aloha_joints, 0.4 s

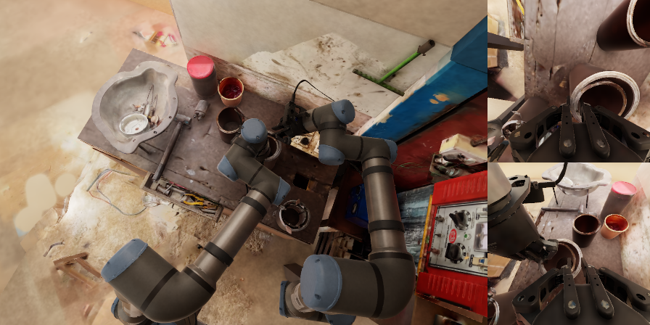R joints 74 -74 91 -108 -52 -86, 657 -193 257, 19 58 -79, 94 -34 -3, 24. L joints 45 -60 74 -107 -97 -116, 570 -133 195, -4 -13 -99, 94 -34 1, 18. Camera 291 -17 1248, 26 -4 -97, -15 -99 0
[0.778, -1.043, 1.288, -1.876, -1.692, -2.030, 0.21, 1.288, -1.283, 1.587, -1.889, -0.912, -1.508, 0.27]

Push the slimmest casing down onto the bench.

[0.778, -1.038, 1.294, -1.883, -1.691, -2.031, 0.00, 1.288, -1.283, 1.587, -1.889, -0.912, -1.508, 0.27]
